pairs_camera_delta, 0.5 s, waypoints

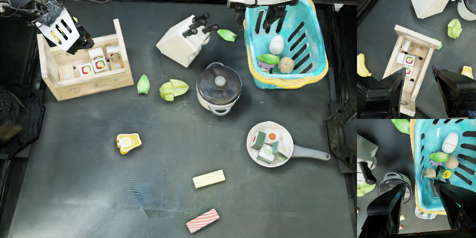R 179 -224 805, 0 37 93, 100 -3 2, 49. L -210 -183 743, 38 5 92, 63 72 -29, 45. Camera 826, 2 -37 -93

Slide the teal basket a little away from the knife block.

R: position x=+5 y=+21 z=+46 rotation rx=-0.4 ry=-0.5 rz=-0.5 grip=-1 | L: position x=+0 y=+0 z=+0 rotation rx=-0.1 ry=-0.1 rz=+0.2 grip=+1
